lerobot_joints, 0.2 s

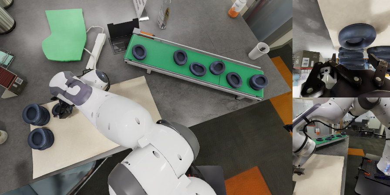R joints 24 51 20 -89 62 138 -123, 484 592 48, -26 77 -58, -95 -32 0, 88. Camera 291 202 818, 32 -9 -94, -1 -100 9
{"j1.pos": 24.0, "j2.pos": 50.9, "j3.pos": 20.1, "j4.pos": -88.8, "j5.pos": 61.9, "j6.pos": 137.9, "j7.pos": -123.0, "grip.pos": 99}

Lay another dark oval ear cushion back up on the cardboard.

{"j1.pos": 27.1, "j2.pos": 39.2, "j3.pos": 14.5, "j4.pos": -95.4, "j5.pos": 52.1, "j6.pos": 136.1, "j7.pos": -110.6, "grip.pos": 100}
